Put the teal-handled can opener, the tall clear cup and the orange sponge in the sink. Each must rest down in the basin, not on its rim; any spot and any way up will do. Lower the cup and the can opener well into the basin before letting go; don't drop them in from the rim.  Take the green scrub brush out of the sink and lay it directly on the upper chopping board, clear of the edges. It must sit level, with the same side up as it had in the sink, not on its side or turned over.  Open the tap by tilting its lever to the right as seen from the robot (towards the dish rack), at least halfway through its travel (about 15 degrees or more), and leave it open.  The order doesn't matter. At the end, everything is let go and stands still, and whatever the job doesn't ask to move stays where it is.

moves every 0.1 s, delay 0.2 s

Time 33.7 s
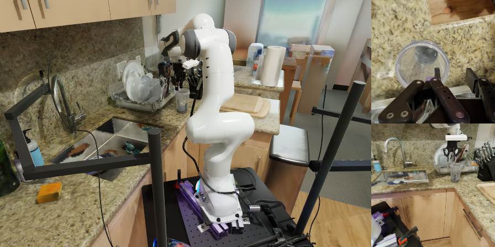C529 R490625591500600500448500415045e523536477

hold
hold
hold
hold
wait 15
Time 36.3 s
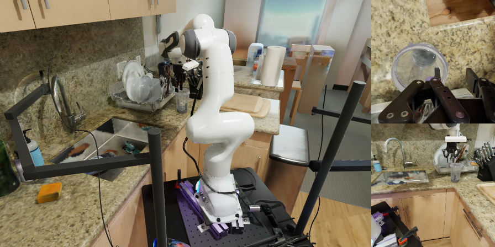C529 R490631590500600499448499415045e522537478

R502521511
R502510511
R502505511502500500460
R502504510502500500460
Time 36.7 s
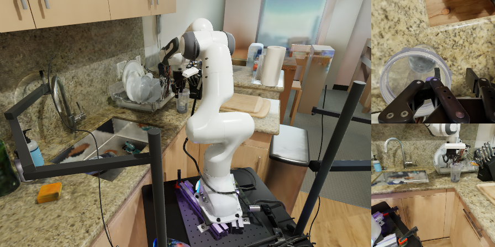C529 R490638590500600498448498415045e522539480

R501504510502500500460
R501504510502500500468
R501504509501500500478
R500504507501500500488
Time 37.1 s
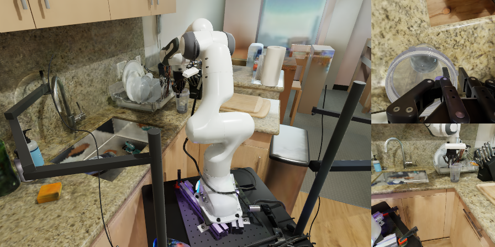C529 R490638591500600499448499415012e522539480

R500504505500499499488
R500504504500499499489
R500491503
R500478502
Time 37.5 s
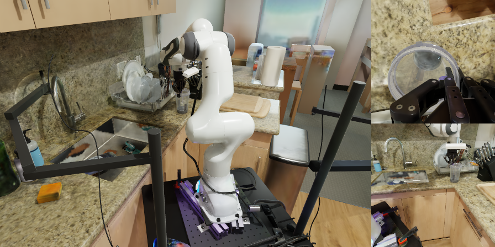C529 R490638592500600500447500415011e522539480

R500467501
R501458498
R501463497
R501471495
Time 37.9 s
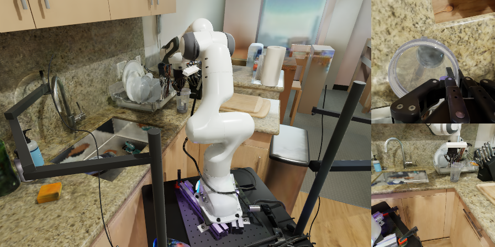C529 R490634594500600500447500415010e522539481

R501480493
R501485491
R501487491
R500487492
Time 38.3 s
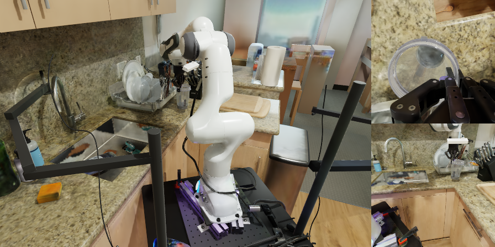C529 R490630595500600500447500415010e522539480

R500490495
R501494497
R501499499
R502502500
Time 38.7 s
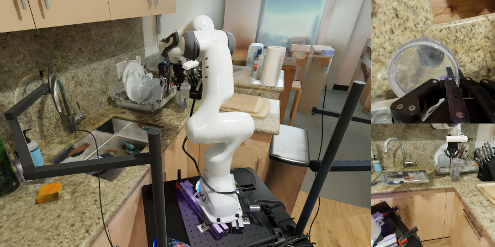C529 R490626593500600500448500415010e522538479

R502503500
R501503500
R501503500
R500503500
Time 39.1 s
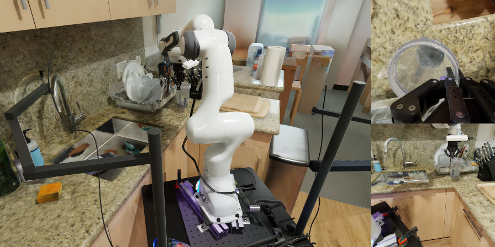C529 R490626593500600500448500415010e522538479

R500502500
R499502501
hold
hold
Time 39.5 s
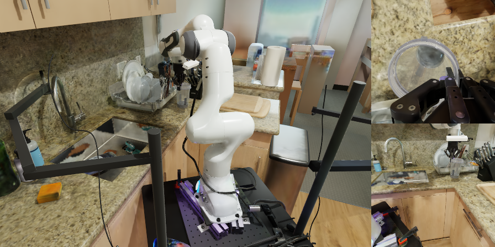C529 R491627592501600499448500415010e522538479

hold
hold
hold
hold
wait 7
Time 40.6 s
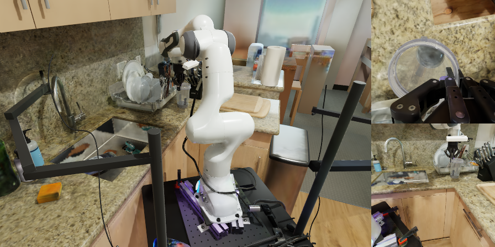C529 R490627593501600500448500414010e522538479

R495499492499499500490
R491498485498498500490
R479497466495496499490
R471495449492494499490
R459492429490491498490
R452489417489490498490
R444489414489488498490
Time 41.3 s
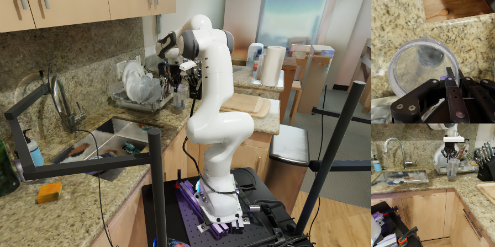C529 R482628584502600495454496412010e520536476

R439489415490488498490
R432493424493486500490
R427496433495485502490
R423501444496484503490
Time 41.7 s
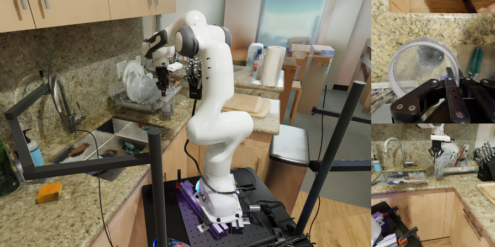C529 R463627563506599488468490406010e516533469

R420504453497484504490
R417512466499483505490
R413520477500483506490
R413533492502482506490
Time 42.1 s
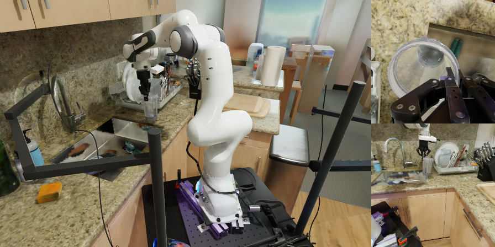C529 R439628547506599488486489402010e510533467

R415543503503481505490
R421554514504482504490
R425562521504483504490
R432568526504485503490
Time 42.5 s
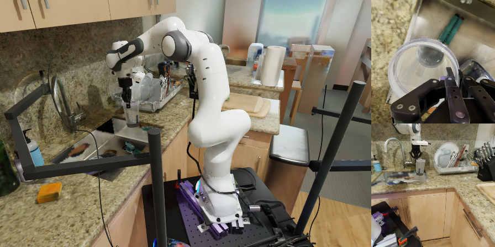C529 R417637542504600492503492400010e502539470

R438572528504486503490
R454569525503490503490
R468565522502493502490
R482551517501497501490
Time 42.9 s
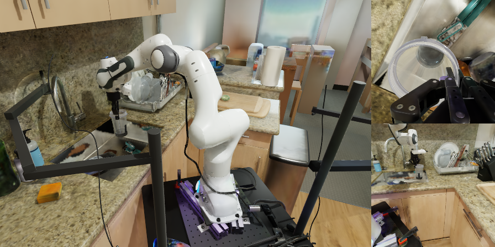C529 R398658546502600498519498402010e490553479

R490538513
R493524510
R495515508
R496507507
